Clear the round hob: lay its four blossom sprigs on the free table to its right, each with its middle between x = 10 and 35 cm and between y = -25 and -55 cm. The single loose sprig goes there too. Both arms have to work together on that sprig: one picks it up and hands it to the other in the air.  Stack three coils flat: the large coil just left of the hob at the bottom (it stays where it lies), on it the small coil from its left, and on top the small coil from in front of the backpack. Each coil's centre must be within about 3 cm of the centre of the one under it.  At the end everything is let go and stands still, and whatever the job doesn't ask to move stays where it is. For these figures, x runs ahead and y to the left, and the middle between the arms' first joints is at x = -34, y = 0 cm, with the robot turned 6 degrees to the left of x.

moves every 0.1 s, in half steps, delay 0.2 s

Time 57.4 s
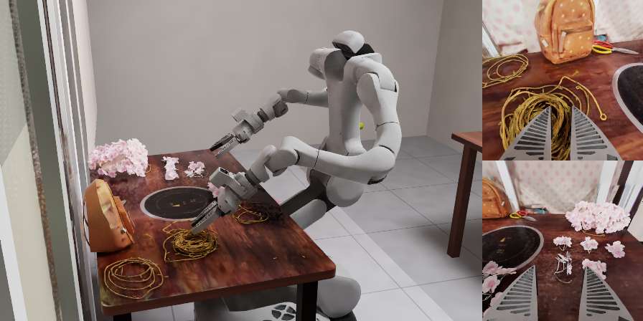C520 R472678766421556475470500595085e617634815 L462690620426567496493499600035e608626604

L606440513498500518529
L611464518499502514533
L601482524500502508520
L561500520501502504510
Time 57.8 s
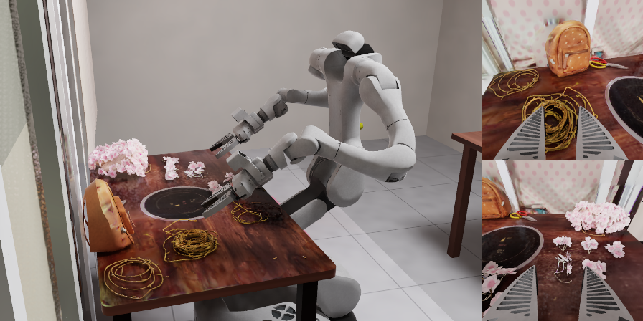C520 R472678766421556475470500595085e617634815 L476674620418557493492500600070e623623603

L529516519
L507510506
hold
hold
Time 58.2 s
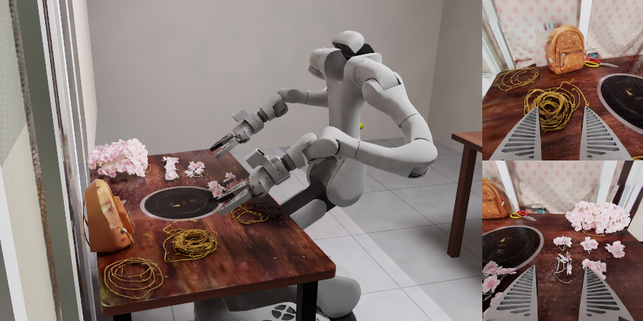C520 R472678766421556475470500595085e617634815 L483674622417556494493500600079e635620603

hold
hold
hold
hold
